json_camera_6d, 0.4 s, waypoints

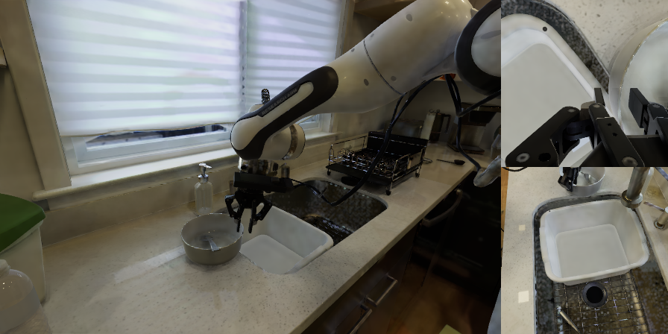R -18 175 701, -15 97 19, -98 -13 -14, 32. Camera 473, 2 -94 -34
{"arm": {"position": [-0.018, 0.175, 0.701], "rotation": [0.116, 0.209, -0.971, -0.981, -0.128, -0.145], "gripper": 0.032}}

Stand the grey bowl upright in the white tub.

{"arm": {"position": [-0.026, 0.191, 0.707], "rotation": [0.116, 0.200, -0.973, -0.981, -0.129, -0.143], "gripper": 0.000}}
